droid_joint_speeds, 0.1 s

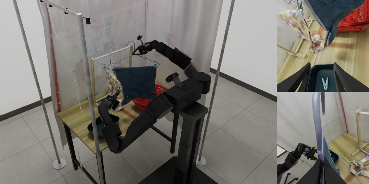R joints -87 30 52 -96 -109 -16 52, 600 -3 555, 33 90 -30, 81 -43 -40, 4. L joints 27 -42 -5 98 54 -62 -56, 548 231 251, 48 -70 -54, -87 -31 -37, 43. Torso joints 80. Base. Camera -669 1066 1343, 62 -54 -56, -66 -75 0

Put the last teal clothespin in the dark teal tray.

[-0.05, -0.08, 0.02, 0.01, -0.04, -0.28, -0.07, 1.00, 0.00, 0.08, 0.08, 0.31, 0.06, -0.03, 0.09, 0.56, 0.000, 0.000, 0.000, 0.00]
